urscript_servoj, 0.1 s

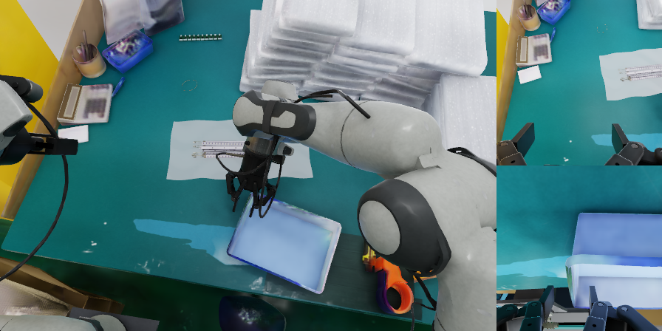R joints 15 45 19 -94 19 100 34, 377 39 74, -73 15 -67, -20 -98 0, 44. L joints 7 -63 4 -162 1 127 7, 348 398 394, 47 2 -88, 2 -100 -1, 88. Camera 78 -17 957, 44 6 -90, 14 -99 0
servoj([0.2562, 0.7788, 0.3322, -1.6400, 0.3381, 1.7428, 0.6000]) # right
rq_move(128) # right
servoj([0.1208, -1.1005, 0.0694, -2.8278, 0.0167, 2.2138, 0.1277]) # left
rq_move(2) # left

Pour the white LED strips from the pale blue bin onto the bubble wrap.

servoj([0.2381, 0.7037, 0.3480, -1.6518, 0.3566, 1.6787, 0.6239]) # right
rq_move(0) # left
